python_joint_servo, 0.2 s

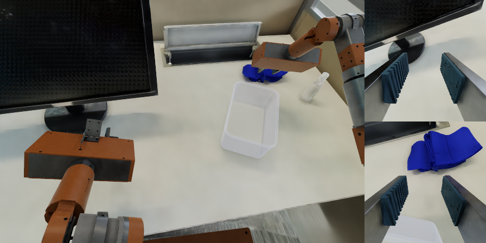R joints 142 -96 -86 -60 -15 78 12, 710 -282 120, 54 -13 -83, -23 -97 0, 40. L joints -78 -108 131 -126 53 78 -6, 470 252 165, 79 14 -59, -5 -96 -29, 38. Camera 215 101 565, 56 -11 -82, -12 -99 5
right.servo_j([2.476, -1.674, -1.500, -1.042, -0.259, 1.364, 0.215])
right.gripper.move(0.040)
left.servo_j([-1.363, -1.877, 2.278, -2.205, 0.924, 1.368, -0.106])
left.gripper.move(0.038)

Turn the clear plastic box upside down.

right.servo_j([2.359, -1.639, -1.476, -1.301, -0.091, 1.446, 0.037])
right.gripper.move(0.041)
left.servo_j([-1.545, -1.827, 2.270, -2.191, 0.589, 1.575, 0.171])
left.gripper.move(0.033)
